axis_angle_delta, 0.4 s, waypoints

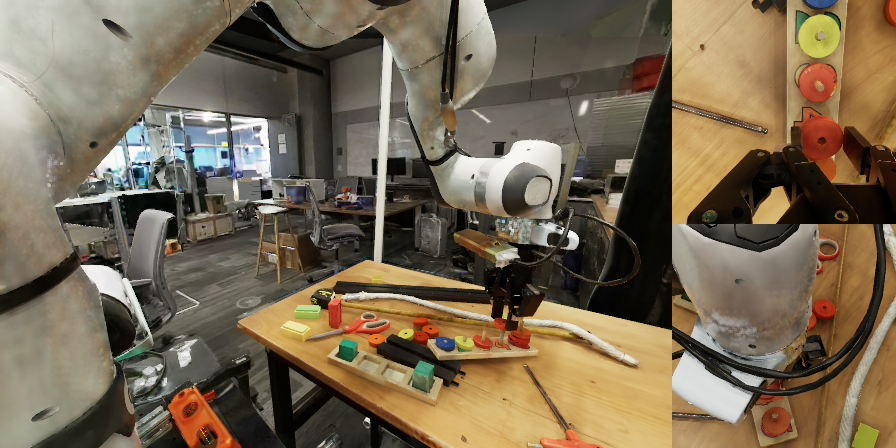R 663 -106 76, -6 5 -100, 54 84 1, 35. Camera 62 -303 398, 63 75 -21, 76 -65 -3

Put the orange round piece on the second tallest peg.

position: 0.0 -0.2 -1.6; rotation: 0.31 -0.59 -0.74 0.9; gripper: 0.0
